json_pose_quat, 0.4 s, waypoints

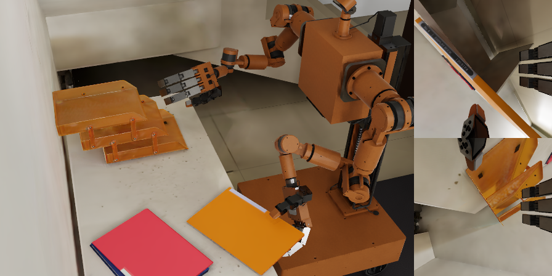R 570 -344 120, 60 -44 -67, -71 10 -70, 114, tips -129 -30 147, -227 -162 111, -203 -195 108, -176 -221 96. L 422 372 -3, 98 10 16, 17 -12 -98, 115, tips -132 41 142, -208 170 109, -183 201 108, -152 224 97. Base. Head 0 42. Camera 1032 1541 1374, -23 -76 -61, -96 29 0
{"right": {"position": [0.570, -0.344, 0.120], "rotation": [0.117, -0.545, 0.733, -0.389], "gripper": 0.114, "thumb": [-0.129, -0.030, 0.147], "index": [-0.227, -0.162, 0.111], "middle": [-0.203, -0.195, 0.108], "ring": [-0.176, -0.221, 0.096]}, "left": {"position": [0.422, 0.372, -0.003], "rotation": [0.529, -0.508, 0.402, -0.549], "gripper": 0.115, "thumb": [-0.132, 0.041, 0.142], "index": [-0.208, 0.170, 0.109], "middle": [-0.183, 0.201, 0.108], "ring": [-0.152, 0.224, 0.097]}, "base": [0.000, 0.000, 0.000], "head": [0.001, 0.733]}

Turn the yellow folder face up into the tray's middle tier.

{"right": {"index": [-0.226, -0.162, 0.111], "middle": [-0.203, -0.194, 0.109], "ring": [-0.175, -0.220, 0.096]}, "left": {"position": [0.444, 0.371, -0.001], "rotation": [0.530, -0.507, 0.399, -0.550], "gripper": 0.114, "thumb": [-0.132, 0.040, 0.142], "index": [-0.207, 0.170, 0.109], "middle": [-0.183, 0.201, 0.107]}, "head": [0.000, 0.731]}
